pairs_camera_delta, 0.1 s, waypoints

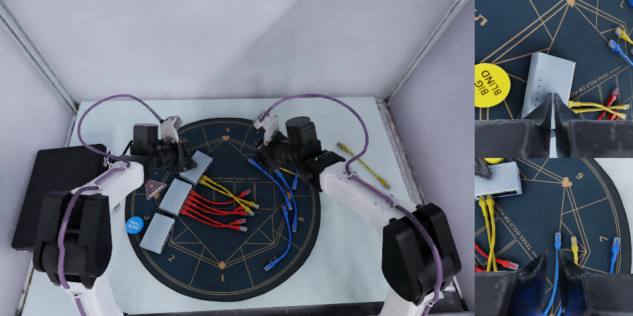R 62 -12 834, -65 -20 73, 62 -68 38, 12. L -139 16 887, 55 -15 82, 83 0 -56, 0. Camera 837, 2 -47 -88

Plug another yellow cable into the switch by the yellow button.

R: position x=+45 y=+9 z=+0 rotation rx=-1.7 ry=+0.7 rz=-0.9 grip=+1 | L: position x=-6 y=+27 z=+12 rotation rx=-5.0 ry=-2.2 rz=+0.5
